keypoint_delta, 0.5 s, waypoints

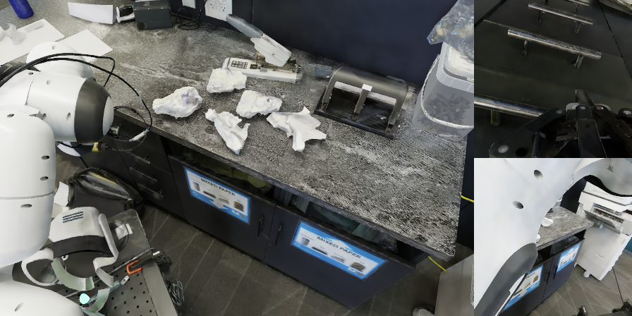R -461 871 747, 19 92 35, -96 10 25, 0. Camera 758, 0 81 59, 100 0 0

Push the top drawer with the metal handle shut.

R482497467496500502505499500
